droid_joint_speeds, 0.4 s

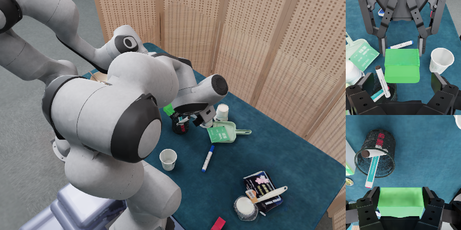R joints 15 -21 6 -160 51 136 22, 333 -42 208, -4 53 -85, -100 -7 0, 57. L joints -31 -29 16 -166 -62 137 74, 326 38 239, 6 -74 -67, -100 -8 0, 78. Camera -122 -538 1010, 41 48 -77, 76 -65 0

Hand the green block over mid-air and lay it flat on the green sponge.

[0.00, -0.01, 0.00, 0.00, 0.00, 0.00, 0.00, 0.47, -0.18, 0.18, 0.02, 0.05, -0.27, 0.12, 0.17, 0.08]
